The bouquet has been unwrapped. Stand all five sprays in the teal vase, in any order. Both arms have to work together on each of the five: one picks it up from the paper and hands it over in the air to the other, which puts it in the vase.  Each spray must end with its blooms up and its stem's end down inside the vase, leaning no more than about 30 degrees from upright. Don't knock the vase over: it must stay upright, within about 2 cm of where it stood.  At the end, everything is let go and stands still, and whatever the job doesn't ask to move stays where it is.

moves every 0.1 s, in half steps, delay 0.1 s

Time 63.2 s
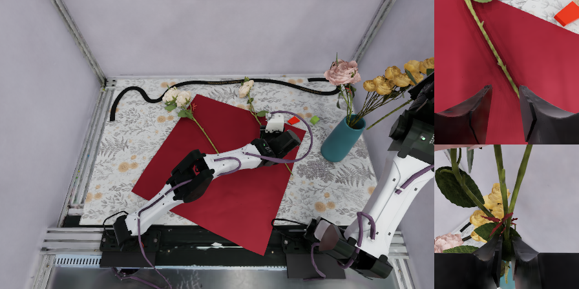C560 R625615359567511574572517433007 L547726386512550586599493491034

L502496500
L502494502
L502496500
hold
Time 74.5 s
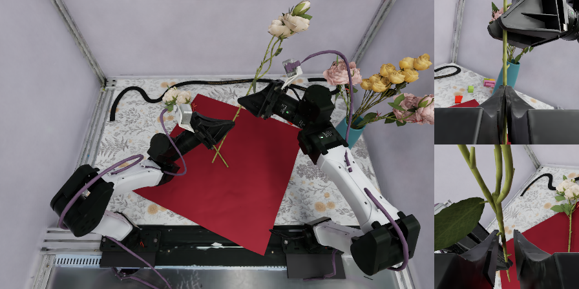C560 R513642370420498560548558566012 L508657359583460539530473408003

R498492502504500502491
R500492502
R500492502
R500494502 L500496498
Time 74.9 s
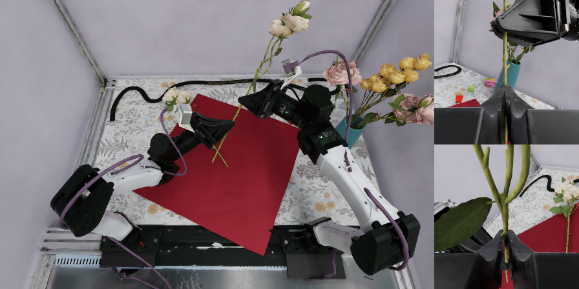C560 R513642370420498560549556567003 L508657359583460540531473409002

R500494502 L500496498500502500533
R500492502 L500496498500502500533
R500496500 L484486495500502500527
L467476494
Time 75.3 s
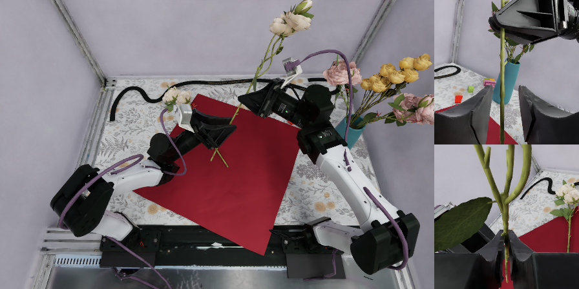C560 R513641371420496560548556568003 L508657359583460538530474408033

R502504498 L455470509490498501500
R502506498 L450472528480494504500
R514502493 L480510574451490512500
R527498490500500496497 L511546616425486520500
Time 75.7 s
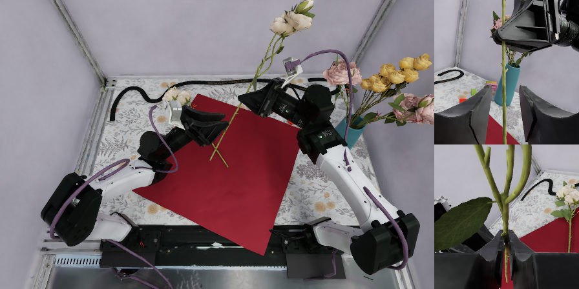C560 R513640371421495560548556568003 L502652360582460540531474409034

R553482490499506492497 L529578642407480523500
R575466490499512490497 L530612654396472528500
R593442507500522480497 L517644645390464532500
R600432518500530472497 L504654632390458534500
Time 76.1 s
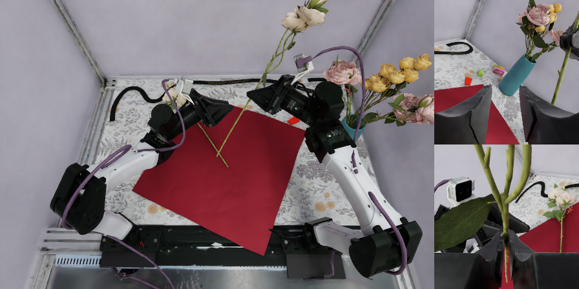C560 R519638372423496564551556565003 L506656375583479552538452421034

R603442536495538460497 L486656611394452536500
R608468552486544453497 L473658594397450538500
R619502559476550446497 L455664572401446542500
R631524560471554440497 L444666554403446545500
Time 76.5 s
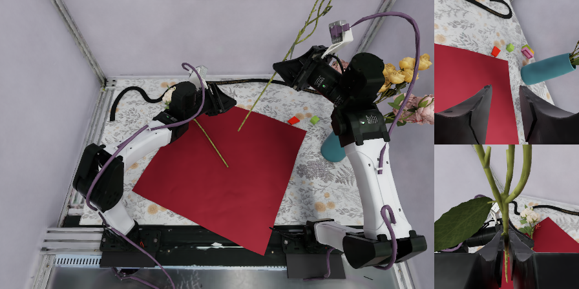C560 R536615377438498578571541557003 L508679395570526566561431462034

R646536541471554436497 L428664530408444551500
R652538523473552434497 L419660512410444555500
R659540502477548436497 L403654489414444561500
R658538488479542439497 L392646472417444565500
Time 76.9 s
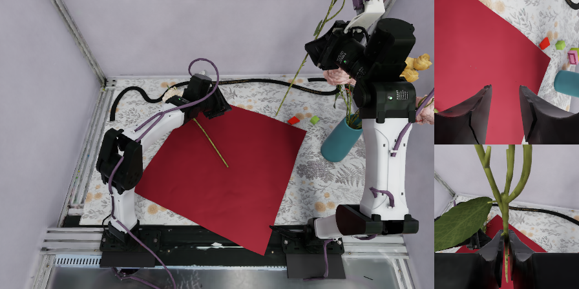C560 R557610386464514592592522533003 L503700402546566560580440505034

R641534475486532451497 L382636453423446566500
R620524469493522460497 L377622441429450568500
R582520468498510472497 L391596442444460558500
R552508466502502480497 L410572451459470547500
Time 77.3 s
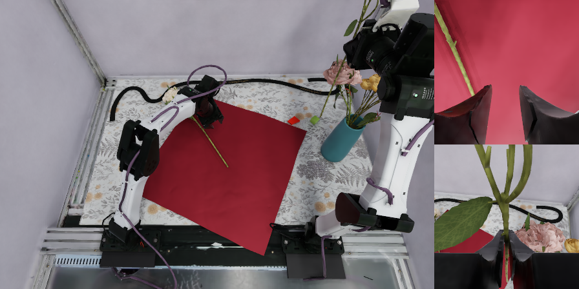C560 R580611385488521597599501512003 L492720398514591538588470538034

R516506471501494488497 L433538465476478532500
R498502480501492492497 L452512482488484521500
R493508492500492496497 L465498493495488514500
R494512496498492498497 L470496496497490512500
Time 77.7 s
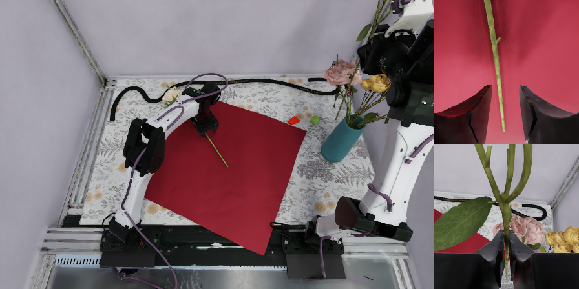C560 R585610381491520597599495510003 L486728393501596527588486546034

R496512498498494498497 L472496498497490512500
R496510496498494498497 L472496498497490512500
R498508496 L476496498497492510500
R498504496 L484500499499494508500
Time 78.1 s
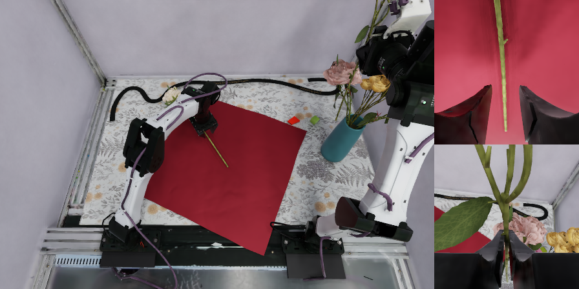C560 R585612381489521597599494512003 L484727393497596527587489549034

R498500496 L490504497496498504500
L498506496
hold
hold
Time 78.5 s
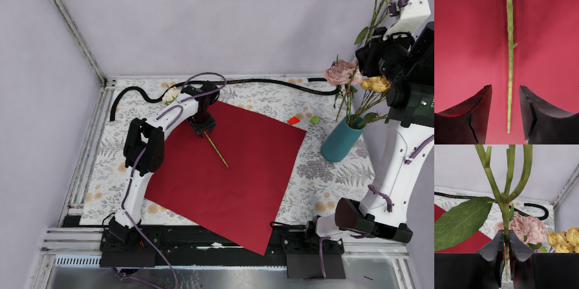C560 R584612381488522597599494513003 L482727393494596525586492551034

hold
L502498502
L502498502
L504498502
L504498502
L504498502
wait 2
R519502509500510500497 L506506504
R539504515500518500497 L510512505
R577510532500534500497 L515528507502498500500
R608514548500548500497 L519542509
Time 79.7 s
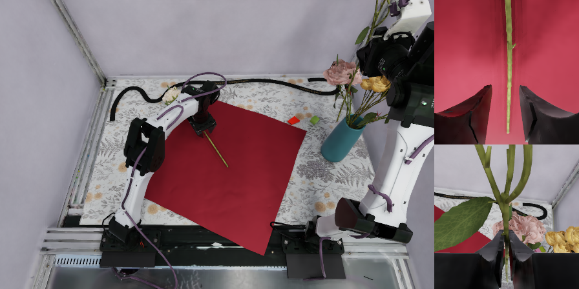C560 R586612381491521597599493511003 L483728394494596526586492551034

R627522559498560500497 L517546507
R631528560496568500497 L512546505
R612522546498564500497 L510538501500498500495
R592510529504560500497 L508534495500498500495
